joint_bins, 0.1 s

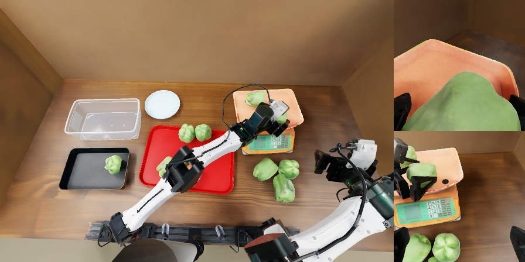R joints -63 62 61 -49 -45 -41, 229 -430 282, 84 -7 -54, -8 -100 0, 95. L joints -51 156 138 1 0 2, 457 -340 160, 58 -76 -29, -79 -61 0, 95. Camera -4 -12 845, 48 2 -88, 3 -100 0

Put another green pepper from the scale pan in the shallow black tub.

128 128 128 128 128 128 255 128 128 128 128 128 128 254
